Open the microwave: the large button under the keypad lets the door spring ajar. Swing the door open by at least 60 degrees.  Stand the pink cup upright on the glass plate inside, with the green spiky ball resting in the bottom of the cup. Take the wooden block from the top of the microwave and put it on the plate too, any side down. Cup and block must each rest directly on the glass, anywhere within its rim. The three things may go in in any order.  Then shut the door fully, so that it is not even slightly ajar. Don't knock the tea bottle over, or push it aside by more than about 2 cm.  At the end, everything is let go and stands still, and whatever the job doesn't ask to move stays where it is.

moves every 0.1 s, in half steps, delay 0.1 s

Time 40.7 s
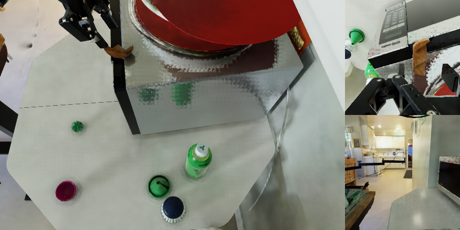C564 R465598346537593491522500597053e324518364

R525540497502490501500
R522540498502492501500
R520536499503494499500
R516530502503494499500
R514526503503494499500
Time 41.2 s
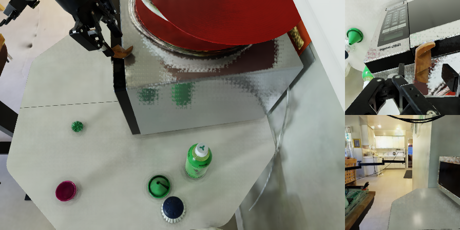C564 R467605345537593491520501598053e327520364

R511518504504494500500
R509518504504494500500
R507520503504496500500
R507520503
R507518505
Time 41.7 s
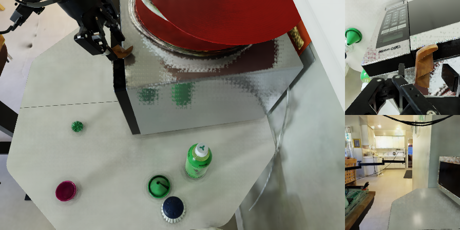C564 R468607345537593491520501598053e329521364

R504514506
R504510506
R502508505
R502506505
R502506505
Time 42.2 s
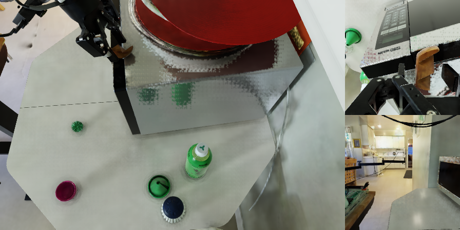C564 R468608345537593492519501598053e329521364

R503506503503496499460
R501506503503496499460
R500504500500498500460
R499502502500498500460
R497500501500500500469
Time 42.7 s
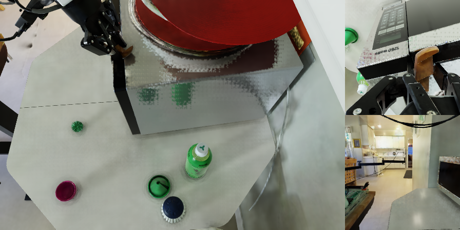C564 R469609345537593494518499598024e330522363

R497500501500500500476
R497500501500500500476
R498500499500500500476
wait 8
R501482496
R503464493
R519462473
R534464457
R532474463
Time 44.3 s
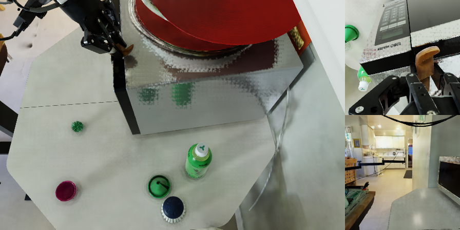C564 R470606343539592494517499598024e330522363

R537488461
R542498465
R543502467
R538502474
R533506481
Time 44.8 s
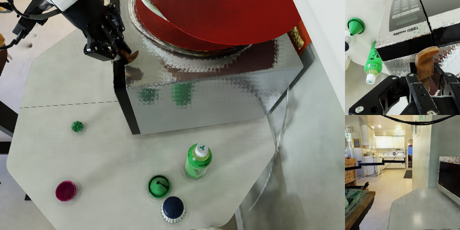C564 R474605335539592494518499598024e333524361

R529510488
R523512492
R520510493
R517510496
R516512498
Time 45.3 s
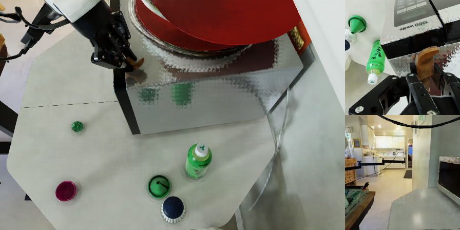C564 R477607333539592494518499598024e336527360

R513514499
R513510501
R514504501
R513502501
R513502501
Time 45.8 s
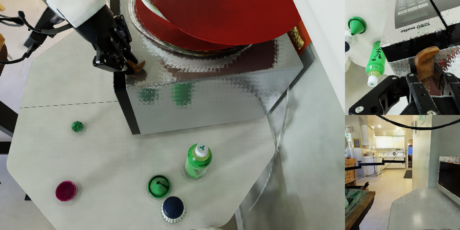C564 R477609333538592494518499598024e337528359

R513502501
R513502501
R513502501501500503520
R508502501501500503520
R507502503499500502520
R504502501499500502513
hold
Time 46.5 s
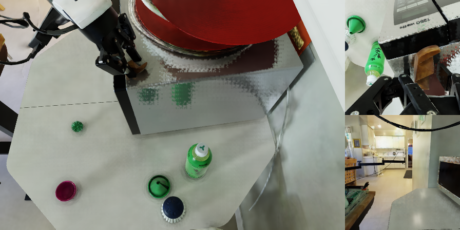C564 R479610333538592494517499598044e339529359

R496494500
R494492500
R494494500
R494496500
R494498500
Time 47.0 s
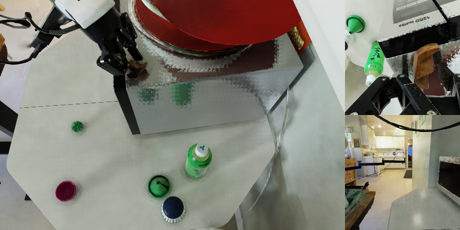C564 R479609333537593494517499598044e339530359

R494498500
R494498500
R494498500
R494498500
R494500500
R494500500
R494502500
R496502500
R496502499
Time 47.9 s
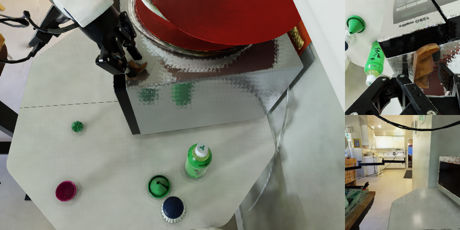C564 R479609333537593494517499598044e339529359

hold
hold
hold
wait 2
R494472500
R484444502
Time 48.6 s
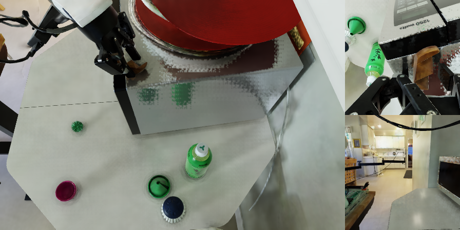C564 R478608333537593494517500598044e337528359

R457434500500490494500
R432436499499478491500
R425456498499476491500
R416478495501468486500
R411496497503460482500
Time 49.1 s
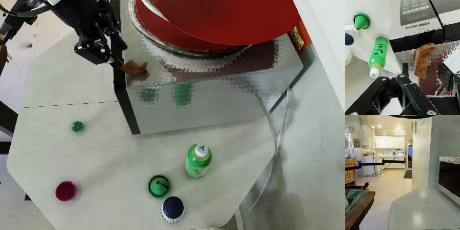C564 R470598332541591495509501600044e328521360

R429506500504466484500
R422512497503462482500
R419514498504460478500
R438510499504466480500
R438526493502468479460
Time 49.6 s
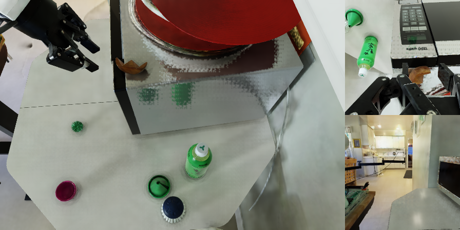C564 R456601331548587508486498599044e316515359

R445542491502468479460
R451550494502470479460
R466566489501476481469
R479576487498482482478
R492582488498486484488
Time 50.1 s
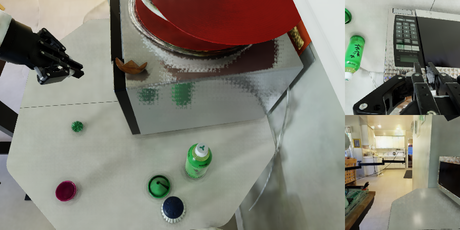C564 R445611330553583520470497595002e312513359

R504564489499492487500
R512570485498494488500
R517576483499494487500
R520588482499494487500
R521572480498496488500
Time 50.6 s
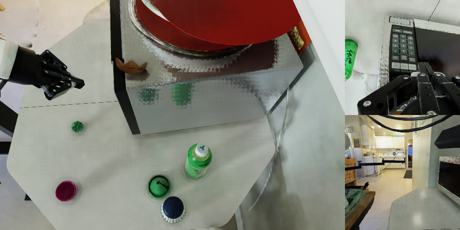C564 R443625330556580524464497593000e316515357

R521576478497496490500
R525578480497496490500
R530586479498498488500
R531568480500498489500
R537574478500500489500
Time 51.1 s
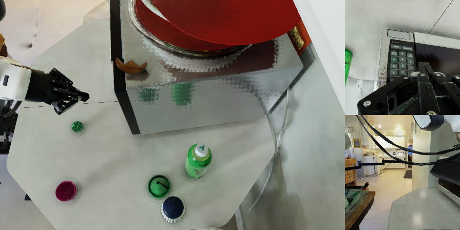C564 R441640330556578526461497592000e323519353

R544578476500502489500
R546588477498504488500
R543574478497504490500
R546576477497506492500
R547572478497506492500
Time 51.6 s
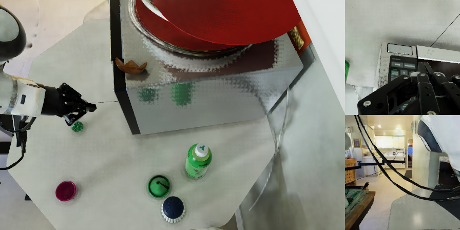C564 R442654329558577527461497592000e331525349

R549568479497508492500
R547564478498508493500
R543554478498508493500
R541546478498506495500
R539538479498506495500
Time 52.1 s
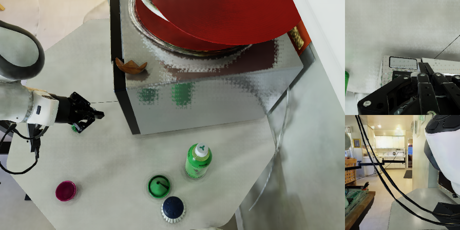C564 R445664329559576526463497593000e338531346

R536532480496506494500
R535528482496508494500
R533526483496508494500
R531526482498506495500
R530528484498506495500
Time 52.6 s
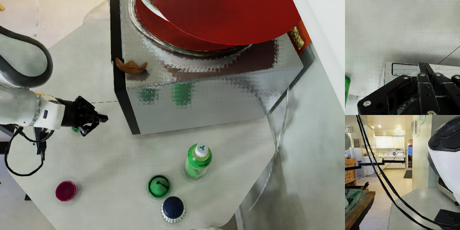C564 R447668329560576525464497593000e341535345

R528522483498506495500
R526518482498506495500
R526512484498504495500
R526508484498504495500
R524506484498504495500
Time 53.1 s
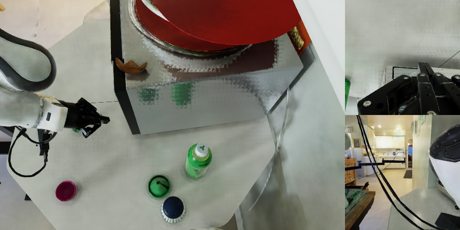C564 R448670328560576525465497594000e342537344

R524508484498504495500
R519508486497504497500
R513508490
R509506495
R504502500
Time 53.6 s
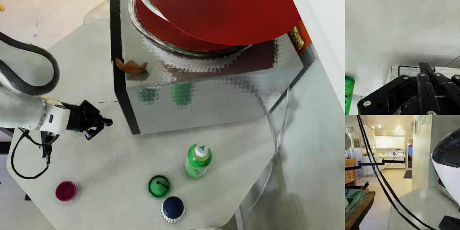C564 R451671326562575523466499594000e343538343

hold
R497496501
R497496501
R496496500
R496496500
R496496500
R496496500
R496496500
R496496500
R496496500
R496496500
R495498502
